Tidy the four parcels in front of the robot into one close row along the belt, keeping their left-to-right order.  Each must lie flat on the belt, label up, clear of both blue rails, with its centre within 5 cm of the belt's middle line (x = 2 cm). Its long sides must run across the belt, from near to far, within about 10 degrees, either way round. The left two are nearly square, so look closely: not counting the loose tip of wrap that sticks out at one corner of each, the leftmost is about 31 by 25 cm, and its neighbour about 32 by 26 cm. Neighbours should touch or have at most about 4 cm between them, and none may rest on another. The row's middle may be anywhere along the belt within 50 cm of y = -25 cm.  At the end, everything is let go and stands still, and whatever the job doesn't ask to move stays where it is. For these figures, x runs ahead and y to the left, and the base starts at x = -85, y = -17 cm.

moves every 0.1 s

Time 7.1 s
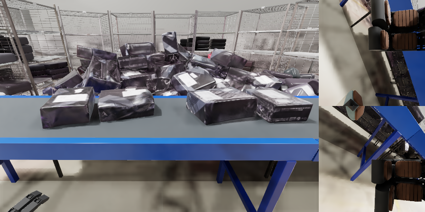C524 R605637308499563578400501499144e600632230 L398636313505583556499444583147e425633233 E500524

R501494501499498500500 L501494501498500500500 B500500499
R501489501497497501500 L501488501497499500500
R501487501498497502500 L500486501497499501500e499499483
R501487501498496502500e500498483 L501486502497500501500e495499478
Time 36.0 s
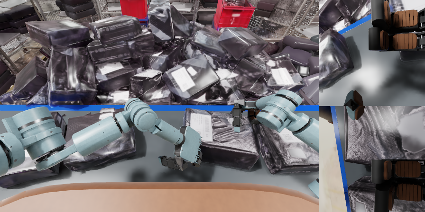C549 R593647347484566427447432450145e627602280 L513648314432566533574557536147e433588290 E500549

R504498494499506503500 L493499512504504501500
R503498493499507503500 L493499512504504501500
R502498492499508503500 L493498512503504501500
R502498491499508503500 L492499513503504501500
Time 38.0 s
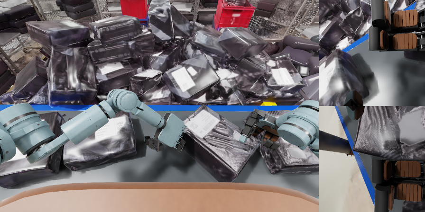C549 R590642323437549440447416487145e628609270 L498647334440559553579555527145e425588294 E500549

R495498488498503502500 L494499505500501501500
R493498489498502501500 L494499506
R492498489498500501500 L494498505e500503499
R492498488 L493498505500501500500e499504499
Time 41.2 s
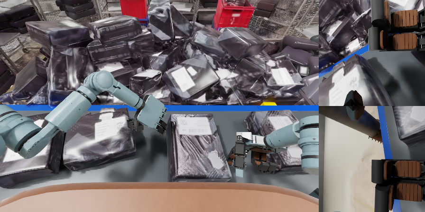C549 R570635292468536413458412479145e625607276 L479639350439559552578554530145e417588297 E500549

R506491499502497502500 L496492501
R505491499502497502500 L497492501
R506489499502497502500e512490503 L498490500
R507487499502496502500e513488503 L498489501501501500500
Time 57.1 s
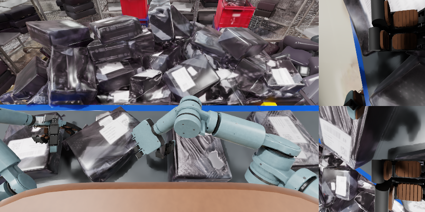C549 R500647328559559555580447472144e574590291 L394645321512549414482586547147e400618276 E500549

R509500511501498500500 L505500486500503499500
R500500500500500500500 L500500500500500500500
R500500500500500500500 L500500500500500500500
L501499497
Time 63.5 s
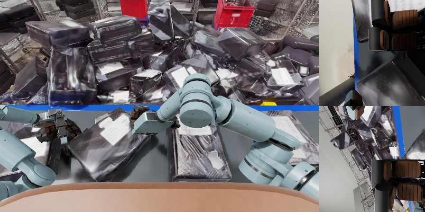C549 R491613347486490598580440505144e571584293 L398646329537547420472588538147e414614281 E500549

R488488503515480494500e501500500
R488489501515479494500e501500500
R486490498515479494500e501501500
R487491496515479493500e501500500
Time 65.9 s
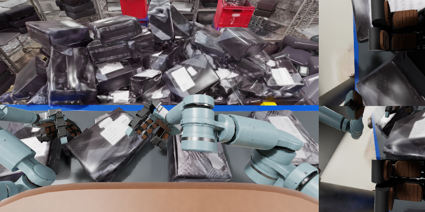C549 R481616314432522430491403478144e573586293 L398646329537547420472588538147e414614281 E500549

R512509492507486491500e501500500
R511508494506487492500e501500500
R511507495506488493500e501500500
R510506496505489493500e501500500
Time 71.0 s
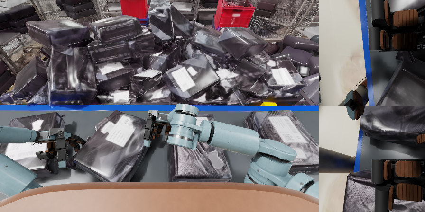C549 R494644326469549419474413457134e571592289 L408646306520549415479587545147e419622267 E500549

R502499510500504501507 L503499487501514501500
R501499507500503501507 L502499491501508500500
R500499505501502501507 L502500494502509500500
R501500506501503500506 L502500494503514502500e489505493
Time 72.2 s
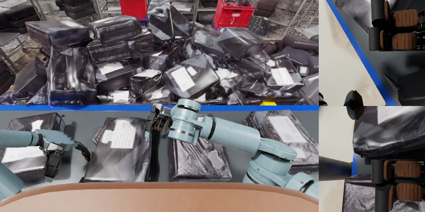C549 R495641333458550424472413459142e571592289 L407644299466561428507578563145e406626262 E500549

R502490500500501500500 L490492501507511502500
R502493500 L492494501505507502500
R501493500500502500500 L493494501505508502500e479501496
R502490500 L491492501507511502500e472501495
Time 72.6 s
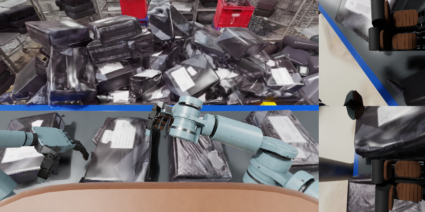C549 R496637333456550425471413460142e572591290 L404641300455566440515572568145e400626262 E500549

R502492500 L491495500505508502500
R502492500500502501500 L492495501505508502500
R502491500 L490492502507511502500
R501493500 L493494501505508501500e475498494
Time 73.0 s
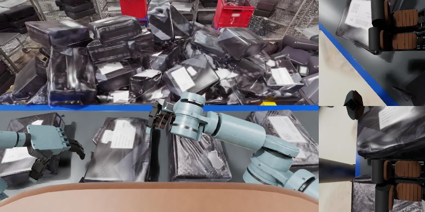C549 R497634333454549426471413460142e572590291 L400639300445569452522567571145e395626262 E500549

R501491500501501500500 L495493502506508502500e471497493
R501488500e497500499 L493490502507513503500
R500492500e497501498 L496493502504508502500
R498492499500501502500 L497492503505507502500e481495497
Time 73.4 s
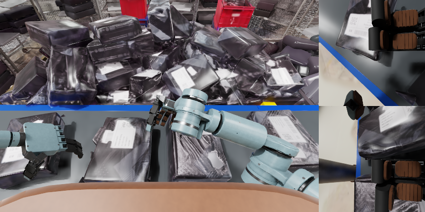C549 R497630333453550427471413459142e572590291 L398635302438571468532561573146e385624261 E500549

R500488499 L496489504508512502500e474494496
R500492499 L496493502505508502500
R499492500501500501500 L497493502504508502500
R500488499502501501500 L497489504507512502500
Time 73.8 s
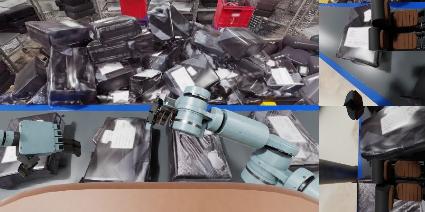C549 R497626332452550428472413459142e572589291 L397632303431571485541555572146e378622261 E500549

R500491499 L498492503505507501500e480493496
R500492500 L497492503505507501500e477492494
R500489500500500501500 L495490503507513503500
R500492500 L498493502504508502500
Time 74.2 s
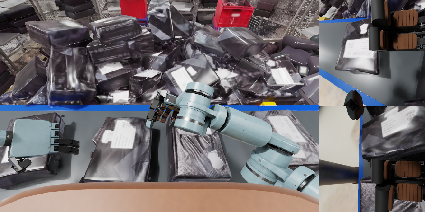C549 R497623332451550429472413459142e572588292 L395628305429570501551550570146e371620260 E500549

R500497500 L500498500
Re498503497 Le495499497
Re498503497 Le496499497
hold
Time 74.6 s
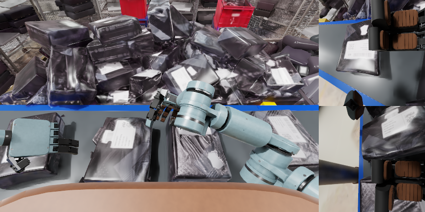C549 R497622333451550429473413458142e572588292 L395628305428570502551550570146e370619260 E500549

hold
hold
hold
L499499501501499500500e499500499
L496498505501496500500e500499501
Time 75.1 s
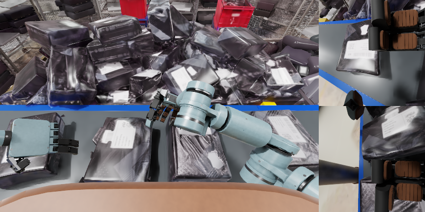C549 R497622332451550429473413458142e572589292 L395628305428570501550550571146e370619260 E500549

L493498510500492500500e501498504
L490497515500489499500e502498506
L486495519501486499500e502497508
L482494522501482499500e502497509
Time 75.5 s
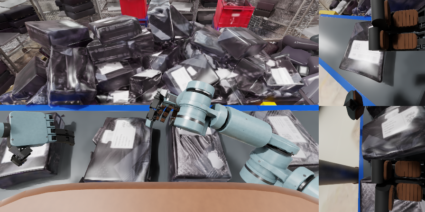C549 R497622332451550429473413458142e572589292 L389626312430570488535550579146e371618263 E500549

L478493524501479499500e503496510
L475492525502477498500e503496512
L472491525502475497500e504495513
L468491524501474497500e504494514
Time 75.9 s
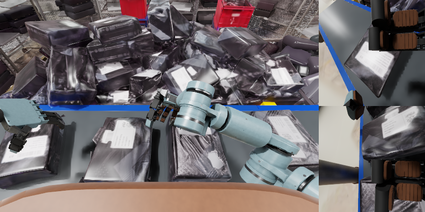C549 R497622332451550429473413458142e572589292 L378623322441573465506547588145e372616268 E500549

L465491523501473497500e504493515
L464492520500471496500e504492515
L463493516500470495500e504492516
L461493513500470496500e505491516
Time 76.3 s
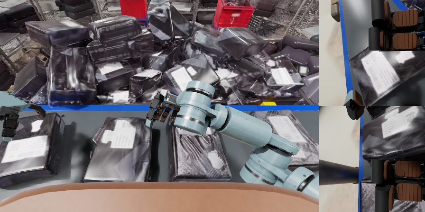C549 R497622332451550429473413458142e572589292 L361621330466575443470548582145e374613274 E500549

L461495510499471495500e505490516
L463497506499471495500e505490516
L465498501498471495500e505490515
L467499497497473495500e504489515
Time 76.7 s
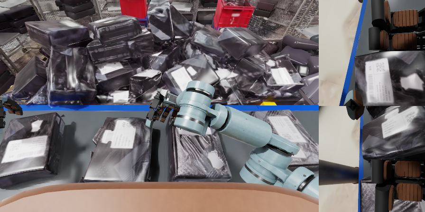C549 R497622332451550429473413458142e572589292 L345620331500575433441554560145e376609281 E500549

L469500495497474495500e504488515
L472502493497475495500e505489514
L476503490496477496500e505489513
L480503488496479496500e504489512
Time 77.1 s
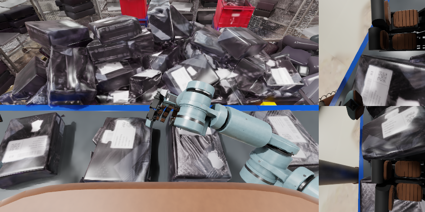C549 R497622332451550429473413458142e572589292 L334621327530570435428561532145e378604286 E500549

L483504488496481496500e504490511
L486504488495482497500e503490510
L489503488495485497500e503491508
L491503488496488498500e503492507
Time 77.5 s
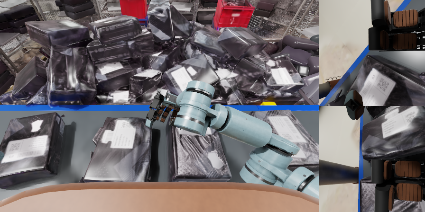C549 R497622332451550429473413458142e572589292 L328623321549563440426566509145e379600290 E500549

L493502490497489498500e503493506
L495501492497491499500e502494505
L497501495498494499500e501496503
L498500497499497499500e500497502
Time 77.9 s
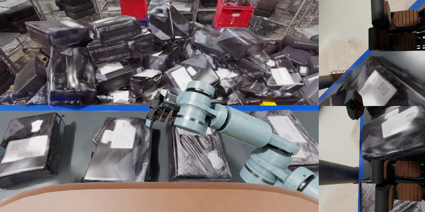C549 R497622332451550429473413458142e572589292 L326624318557560444427568498145e380599292 E500549

Le500499501
hold
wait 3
R506501504500502500500e504501501
R522503516499505499500e515501505
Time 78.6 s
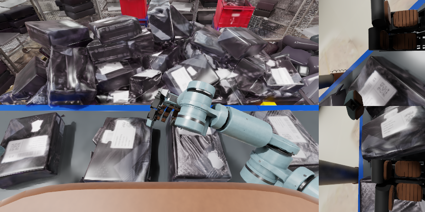C549 R498622333450550429472413459142e572589292 L326624318558560444427568497145e380598292 E500549

R544506530498509499500e529500510
R564506540498513499500e542500512
R580504545498515498500e551498512
R591501545498517499500e557495509
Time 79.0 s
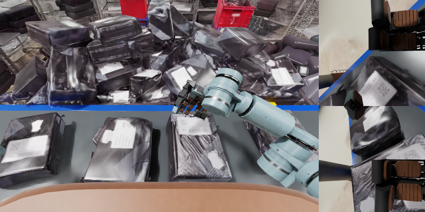C549 R528625350437548439463413469142e591589296 L326624318558560444427568497145e380598292 E500549

R597496540498518500500e561493504
R597492533499518500500e559491499
R591490525500517500500e554490495
R578489516500514500500e546490492
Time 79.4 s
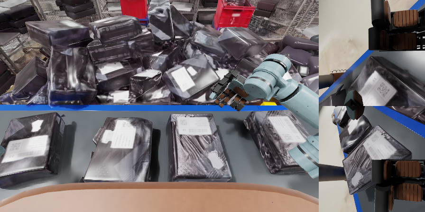C549 R567622363424547455457412480142e614586296 L326624318558560444427568497145e380598292 E500549

R560490510500511500500e534492492
R536493505500507500500e520495495
R513497502e508498498
R502499500
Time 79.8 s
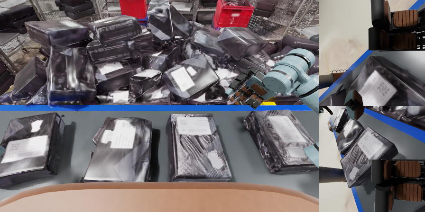C549 R580619364421547462455412484142e623584294 L326624318558560444427568497145e380598292 E500549

hold
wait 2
R510501502500502500500e506500497
R535505504500507501500e519500491
R568508504499514501500e534499482
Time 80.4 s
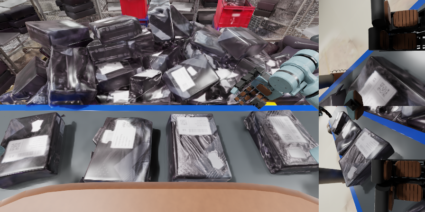C549 R590620366418547468455412487142e629583291 L326624318558560444427568497145e380598292 E500549

R596510500498521500500e545496474
R614509492499525500500e550493465
R621506482500525499500e551491458
R618501474501525498500e545489456
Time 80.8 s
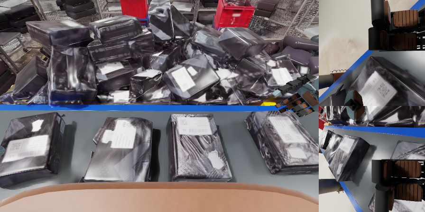C549 R637623360412547498453412504142e648581277 L326624318558560444427568497145e380598292 E500549

R604496469501523498500e536488458
R581495471501517498500e526489465
R549495481501510499500e515492478
R518498492500504500500e506497491
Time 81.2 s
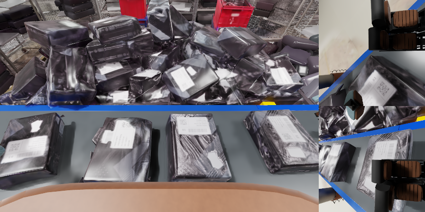C549 R666622350414548518453412513142e658577264 L326624318558560444427568497145e380598292 E500549

R503499498
hold
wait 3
R500506501 L500506500
R500512501499502500500 L499512500
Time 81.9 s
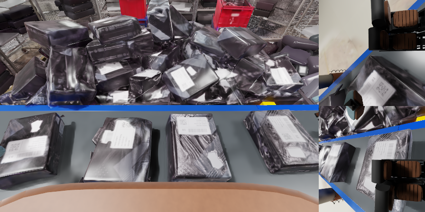C549 R666623351414548518454412513142e658577264 L326625318557560444427568497145e380599292 E500549

R499514501 L500514500498500500500
R499514501498501500500 L500514500
R499514501498502500500e493511506 L499514500e496509491
R499514502498502501500e492513506 L499514499e495509490
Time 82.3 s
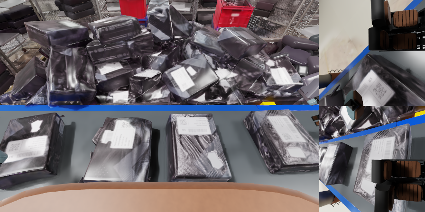C549 R666629351415548520454413517142e656580266 L326632319558559444427568496145e381602290 E500549

R498515501 L498514498498500500500
R498512501499501500500 L499513500
R498513501498502500500 L500512500
R498514501 L501513500499501499500
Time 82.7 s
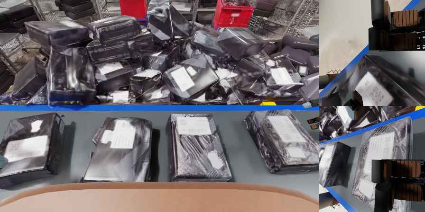C549 R665634352415548520456413520142e654583267 L325636318558558443427568495145e381605288 E500549

R498514501 L502514500
R498514501499501499500 L501513500
R498514501e493510503 L501513500
R498513501e493510503 L501513500
